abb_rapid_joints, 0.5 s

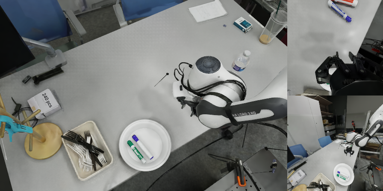R joints -64 29 51 -134 -45 146 -81, 494 -86 81, 0 -2 -100, -97 -22 0, 48. Camera 277 276 934, 40 -24 -89, -53 -85 0
MoveAbsJ [-64.5,29.3,51.0,-134.3,-44.6,146.0,-81.0], vmax, fine, tool0;
g_MoveTo 48.1;

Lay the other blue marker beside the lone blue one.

MoveAbsJ [-71.7,37.1,53.3,-127.3,-48.2,140.2,-114.0], vmax, fine, tool0;
g_MoveTo 47.7;
